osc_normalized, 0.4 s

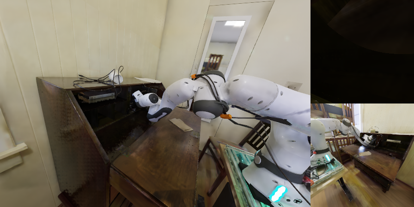R 877 -225 47, 78 -41 -47, 26 -47 84, 29. Camera 391 488 385, 32 -89 -32, -91 -38 17

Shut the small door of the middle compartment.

[-0.083, 0.010, 0.027, 0.000, 0.000, 0.000, 0.36]
